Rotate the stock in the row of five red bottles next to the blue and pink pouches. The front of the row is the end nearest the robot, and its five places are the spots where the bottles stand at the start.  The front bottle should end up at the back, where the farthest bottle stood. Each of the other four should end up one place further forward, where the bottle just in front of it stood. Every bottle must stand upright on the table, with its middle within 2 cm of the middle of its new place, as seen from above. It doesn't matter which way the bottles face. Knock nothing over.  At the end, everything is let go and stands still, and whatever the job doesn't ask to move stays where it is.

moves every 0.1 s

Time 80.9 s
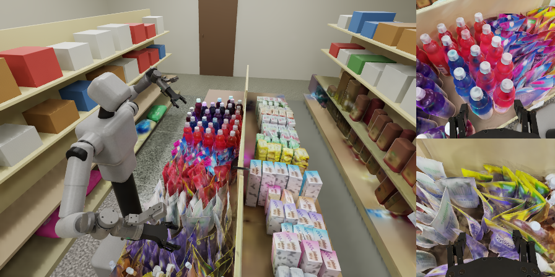C533 R474684369580557519522501402072e362691387 L455655591569558457446501416073e343658611

L502504495499502499500
L503508491497504497500
L507518480494509494491
L511526472491513491491e495514493
L511530468490514491488e497512494
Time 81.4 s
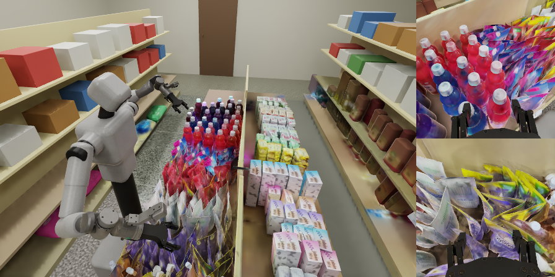C533 R474684369580557519522501402072e362691387 L459662582567546442434501425064e342662610

L510531469490514492492
L508522476492510494493
L505515485495506496500
L503506494498503498500
L501502499e501497502
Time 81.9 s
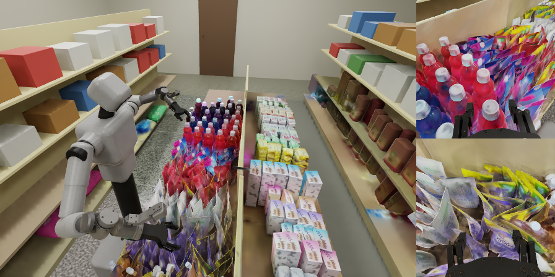C533 R474684369580557519522501402072e362691387 L462670573562535430425500434056e343665609

hold
hold
hold
hold
L503504498
L504509495
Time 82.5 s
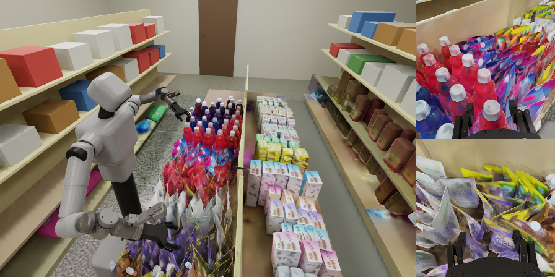C533 R474684369580557519522501402072e362691387 L463671573562535430425500434056e344665610

L505518492
L507522490
L505520492
L502515494
L501508497500500500460
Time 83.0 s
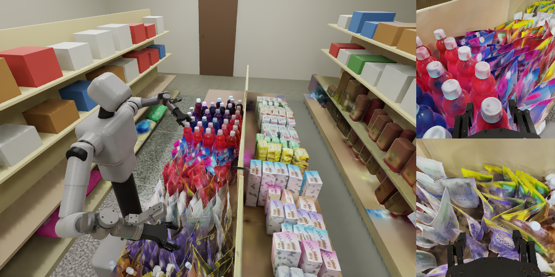C533 R474684369580557519522501402072e362691387 L465680570562535430425500434049e344665610

L501502498500500500460
L500499499500500500460
L500500499500500500470
L500500499500500500470
L500500499500500500470
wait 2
L501491500
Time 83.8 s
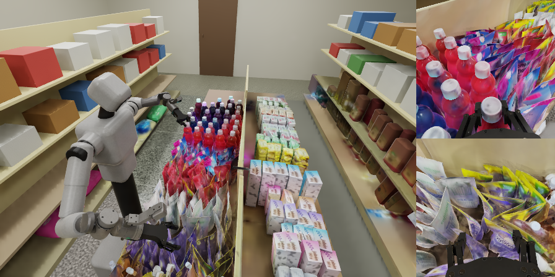C533 R474684369580557519522501402072e362691387 L465680570562536430425499434030e345665610

L502483501
L502460500
L502441500
L501429499500501497490
L501427499500501497490
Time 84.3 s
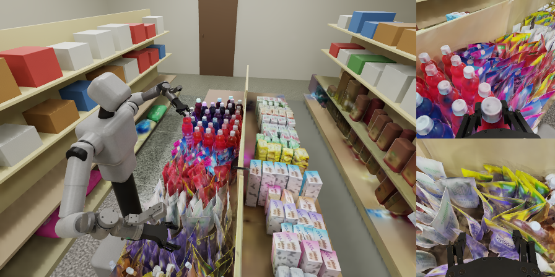C533 R474684369580557519522501402072e362691387 L466658570561537430425497434030e351663614

L501425500501500497490
L501424501501500497490
L501423501500501496490
L501423500500501496490
L504432502500499497490e535471511
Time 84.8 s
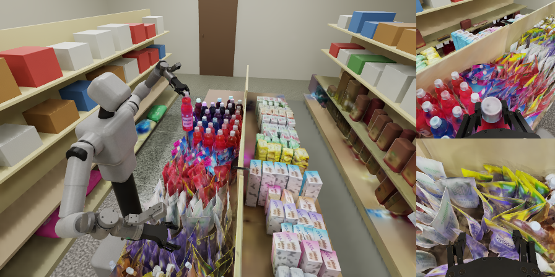C533 R474684369580557519522501402072e362691387 L466624570561537430425499434031e369654621

L507440504499498497490e532472507
L521461513499495498490
L532474519499492498490
L547487528500488499490
L554492531500486499490
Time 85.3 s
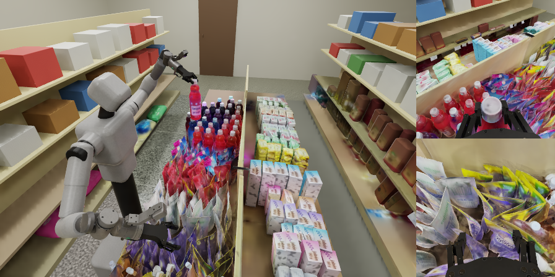C533 R474684369580557519522501402072e362691387 L479610578570536438434500425031e383646623

L559496533499485499490
L558496533499486499490
L558496532499486499490
L559495532499486499490
L551500527499488499490
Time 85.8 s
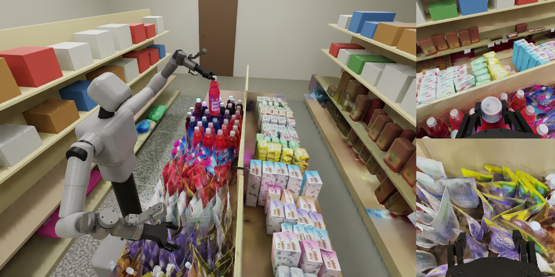C533 R474684369580557519522501402072e362691387 L512611597585536462460500409031e397640621

L544504523499490498490
L528520514500493499490
L516533507500496499490
L506550502
L501558502
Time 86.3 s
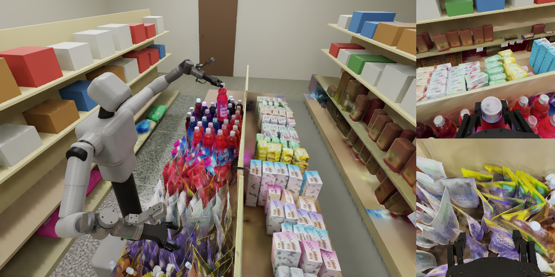C533 R474684369580557519522501402072e362691387 L523628603589535470468500405031e396642622

L499563502
L499562501
L499561500
L499561500e487512501
L500559500e492513500
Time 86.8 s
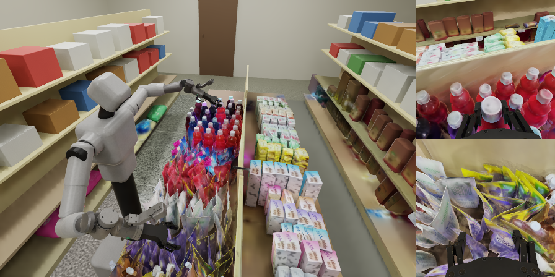C533 R474684369580557519522501402072e362691387 L523662604588537471468500405031e385644623

L501554499
L500541497
L500528498
L501515499
L502509499
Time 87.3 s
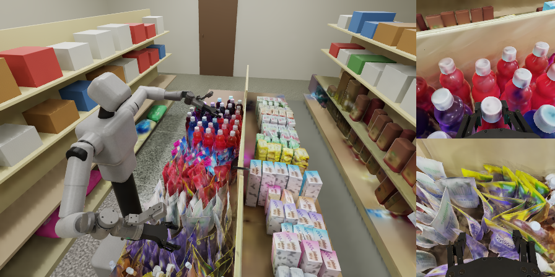C533 R474684369580557519522501402072e362691387 L522680604588536471468500405030e384646623

L503500498
L502500498e501506500
Le500506500
hold
hold
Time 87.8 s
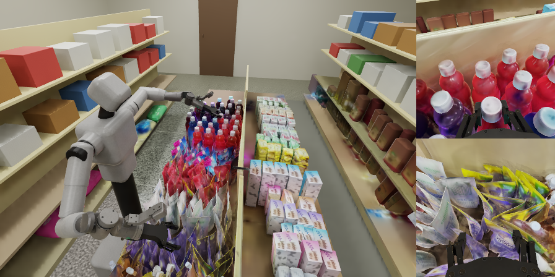C533 R474684369580557519522501402072e362691387 L523680603589535470468500405030e384647623

hold
hold
hold
L500500500500500500525
L499500500500500500525
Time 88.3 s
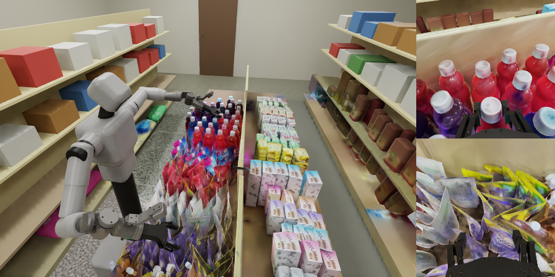C533 R474684369580557519522501402072e362691387 L523680603589535470468500405041e384647623

L499490500500500500522
L499480502500500500506
L495472497500502499500
L489471492500503500500
L475482477501506501500
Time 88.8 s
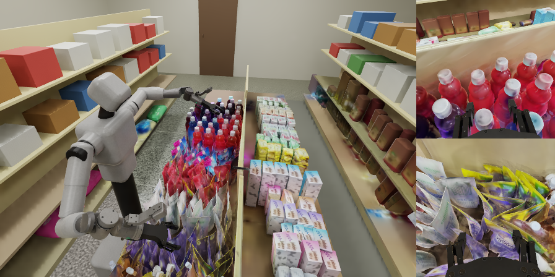C533 R474684369580557519522501402072e362691387 L519671600587537467464499407055e381649623

L464492463502510501500
L455499455502512502500
L453500453502513503500
L452501452502513503500
L452501452502513503500
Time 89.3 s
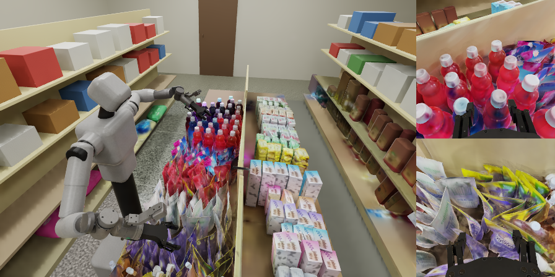C533 R474684369580557519522501402072e362691387 L496670576575542449444500417055e368653622

L452502454502513503500
L454502455502513503500
L466501467502509502500
L478500479502505501500e492508497
L490501491e497507498
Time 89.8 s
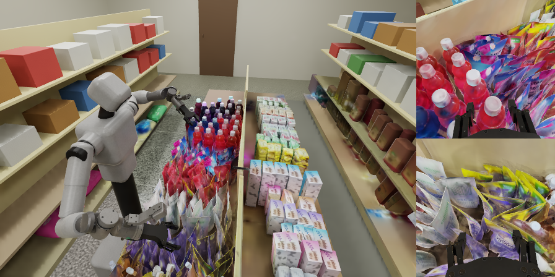C533 R474684369580557519522501402072e362691387 L479671559564546439431500427055e361656619

L498499497
hold
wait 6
L502505499
L504510496
L506517493
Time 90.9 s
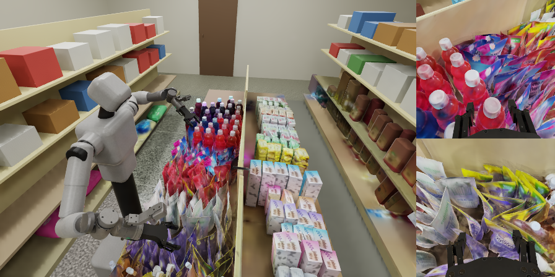C533 R474684369580557519522501402072e362691387 L480673558565546439432500427055e361656620

L507523491
L505521493
L502517495
L501509498500501501460
L500503498500501501460
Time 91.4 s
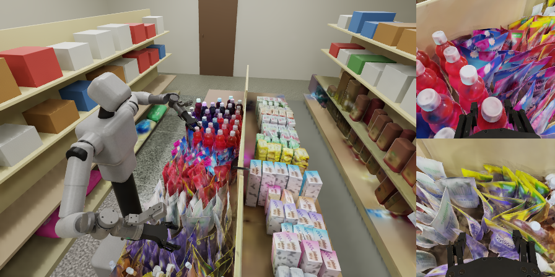C533 R474684369580557519522501402072e362691387 L482680555564546439431500428037e363655620

L500500499500500500460
L500500499500500500470
L500500500499500500470
L500500500499500500470
hold
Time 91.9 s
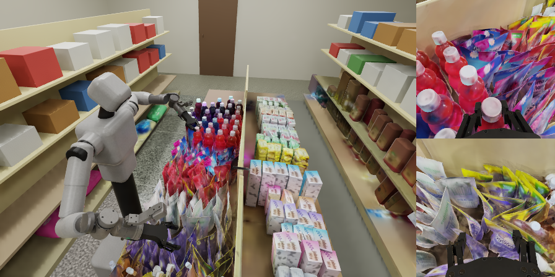C533 R474684369580557519522501402072e362691387 L482680555564546439431500428030e364655620

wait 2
L502492500
L505484500
L505460499
L505438498
L505424498500501495490
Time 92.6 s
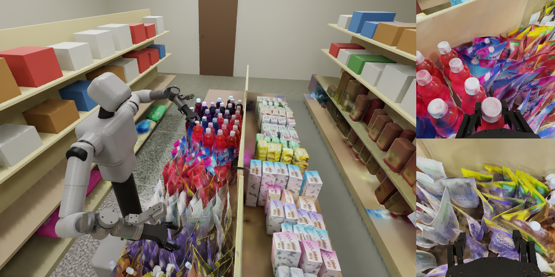C533 R474684369580557519522501402072e362691387 L483667555562548439431497427030e369654622

L504421499500500496490
L503419500500500496490
L503418500500500495490
L499427503500500495490
L494435504500501496490
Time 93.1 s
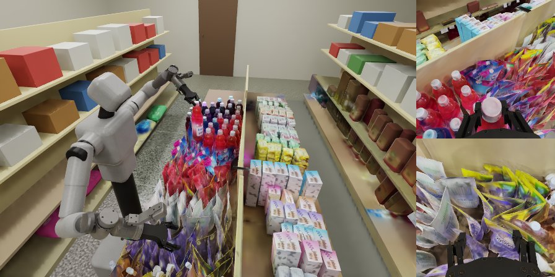C533 R474684369580557519522501402072e362691387 L482633556563548439431498428030e382649623

L481455511499502497490
L471473517499502497490
L469493529500501499490
L470499535501502498490
L479514529
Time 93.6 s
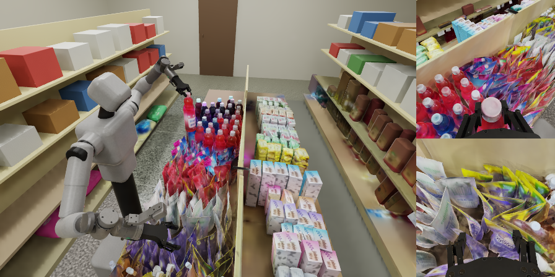C533 R474684369580557519522501402072e362691387 L469626565560548436427499431030e372646623

L487527519
L494548508e468519491
L497558502e471524489
L498560499
L499560499
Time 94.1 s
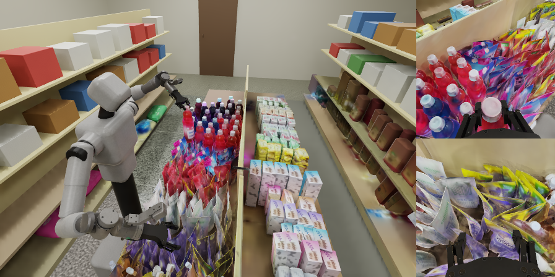C533 R474684369580557519522501402072e362691387 L466654571561547436428501431030e353654617

L499560500
L498560498e485518489
L499547498e492519492
L501529496
L501516498
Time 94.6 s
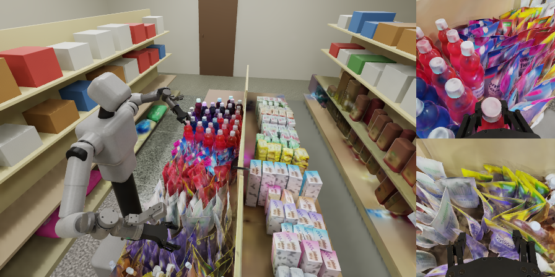C533 R474684369580557519522501402072e362691387 L466679571561547436428500431030e346660613

L500510499
L501503499
Le503506500
Le503506500
hold
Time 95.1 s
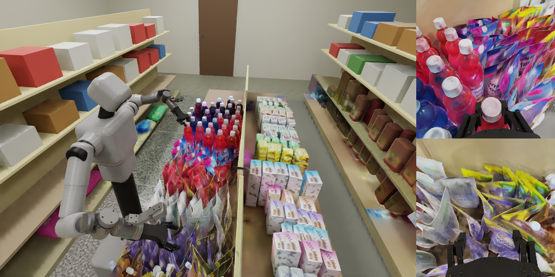C533 R474684369580557519522501402072e362691387 L466680570561546436427500431030e346661612

hold
hold
L500501501500500500526
L500501501500500501526
L500489501500500501522
L499477500500501500505
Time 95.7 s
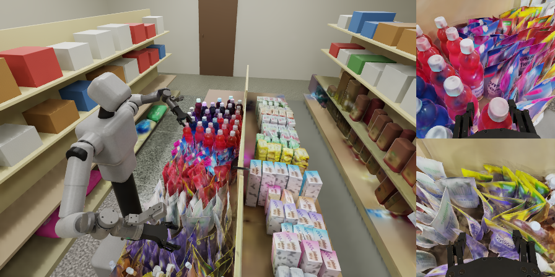C533 R474684369580557519522501402072e362691387 L466678571561547436428499431054e348661613

L506471496
L513471493500499499500
L532483482500498499500
L547495472501497500500
L553502465501498501500
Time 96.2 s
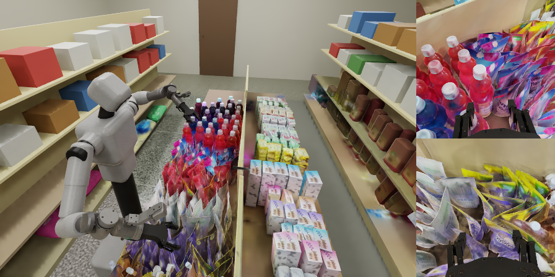C533 R474684369580557519522501402072e362691387 L481670563564547439431500427054e362658619

L555503464501497501500
L542503473
L527502481501500501500
L513501491
L503500495
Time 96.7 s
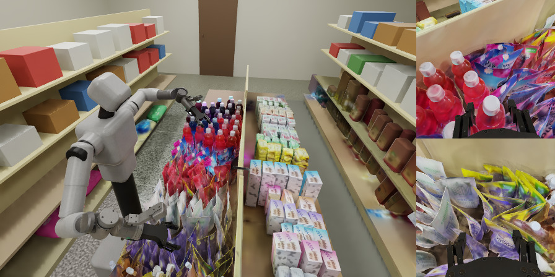C533 R474684369580557519522501402072e362691387 L497671554566548442434500425054e381651623

hold
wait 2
L502504497
L504509495
L506518493
L507523492
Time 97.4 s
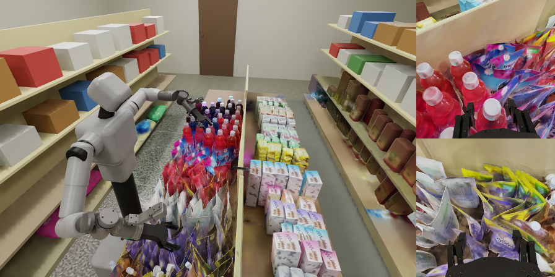C533 R474684369580557519522501402072e362691387 L499673552566547442434500425054e383650623

L504522494
L502518497
L501509498500500500460
L501503499500500500460
L500501499500500500460
